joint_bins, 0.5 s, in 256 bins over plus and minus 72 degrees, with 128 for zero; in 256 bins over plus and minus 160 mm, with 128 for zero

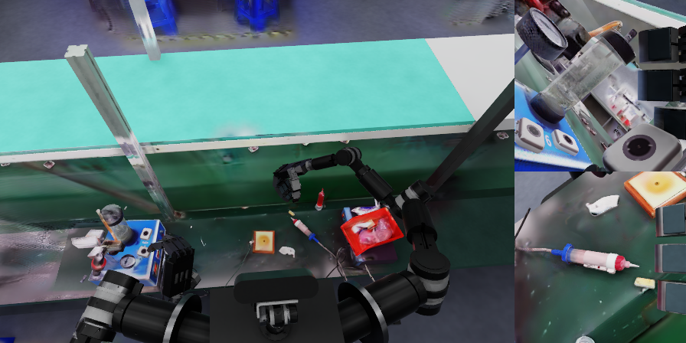R joints -32 50 39 -62 88 59 -16, 475 -153 184, -73 -26 -63, -61 -18 78, 55, tips -112 -61 134, -117 -122 136, -94 -143 135, -69 -160 128. L joints 93 51 -3 -94 121 107 -46, 271 361 230, 54 74 -40, 38 22 90, 39, tips -110 61 134, -117 123 133, -82 128 129, -58 146 123. Camera -154 39 1380, 55 -3 -84, -8 -100 -1

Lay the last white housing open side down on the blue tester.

135 126 107 99 76 122 146 122 128 128 128 128 128 128 128 128 128 128 128 128 147 80 132 90 109 105 125 85 128 128 128 128 128 128 128 128 128 128 128 128
